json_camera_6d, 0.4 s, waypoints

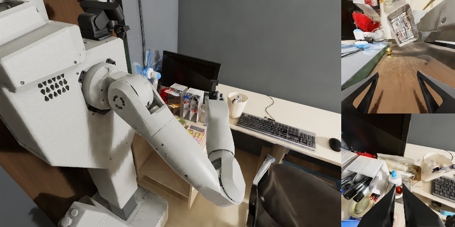R 243 -90 1124, 13 -10 99, 99 10 -12, 15. L -305 -382 1038, 2 80 60, -49 53 -69, 89. Camera 832, 0 -78 -62
{"right": {"position": [0.243, -0.090, 1.124], "rotation": [0.084, -0.990, -0.114, 0.987, 0.098, -0.123], "gripper": 0.015}, "left": {"position": [-0.305, -0.382, 1.038], "rotation": [0.869, 0.284, -0.404, -0.494, 0.532, -0.688], "gripper": 0.089}}

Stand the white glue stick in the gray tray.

{"right": {"position": [0.248, -0.082, 1.131], "rotation": [0.087, -0.990, -0.110, 0.986, 0.101, -0.129], "gripper": 0.000}, "left": {"position": [-0.305, -0.382, 1.038], "rotation": [0.869, 0.284, -0.404, -0.494, 0.532, -0.688], "gripper": 0.089}}
